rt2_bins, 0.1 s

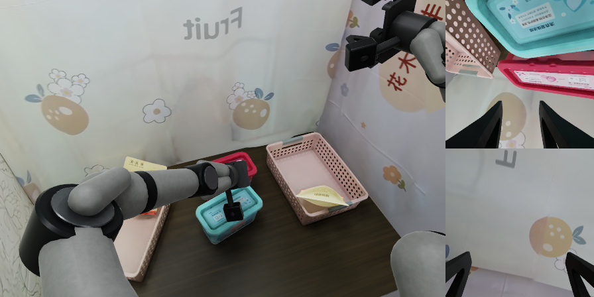R 495 -272 588, 95 27 -13, 6 25 97, 89. L 489 -54 176, 50 -41 -76, 28 91 -31, 35. Camera 32 109 831, 64 -18 -75, -27 -96 0

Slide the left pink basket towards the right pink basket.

0 128 128 128 128 128 128 1 125 158 121 148 133 121 155
